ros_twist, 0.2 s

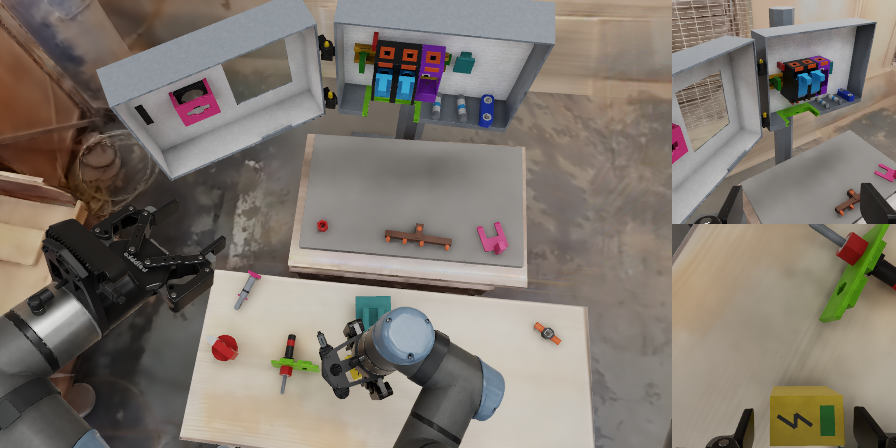R 313 70 817, -7 19 -98, 90 43 2, 70. L 448 282 1214, 75 -52 -41, -57 -82 0, 80. Camera 247 80 1769, 35 5 -94, 5 -100 -3

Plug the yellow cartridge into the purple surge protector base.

right_twist: {linear: {x: 0.000, y: 0.000, z: 0.000}, angular: {x: 0.00, y: 0.00, z: 0.00}}
right_gripper: {position: 0.028}
left_twist: {linear: {x: 0.000, y: 0.000, z: 0.000}, angular: {x: 0.00, y: 0.00, z: 0.00}}
left_gripper: {position: 0.080}
